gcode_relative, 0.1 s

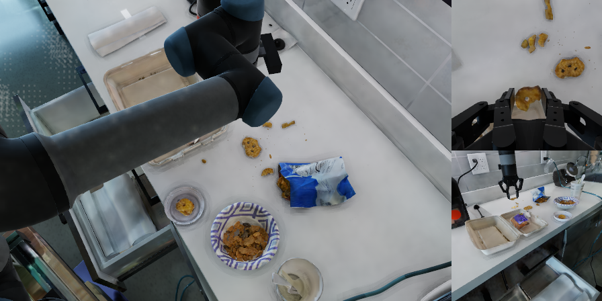R 673 11 105, -1 0 -100, -62 -78 0, 37. Camera 265 -299 815, 35 30 -89, 65 -76 0

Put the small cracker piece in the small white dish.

G91 G1 X0.0 Y0.0 Z0.0 A0.0 B0.0 C0.0 S36.4
